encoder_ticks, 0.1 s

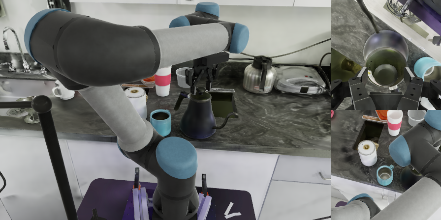R joints -216 -116 123 -97 -90 110, 324 -69 191, 0 0 -100, -57 82 0, 59. Camera -526 -22 635, 84 9 -54, 10 -99 0
-405,731,3445,943,1022,3298,59

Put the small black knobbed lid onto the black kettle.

-405,729,3425,966,1022,3298,85
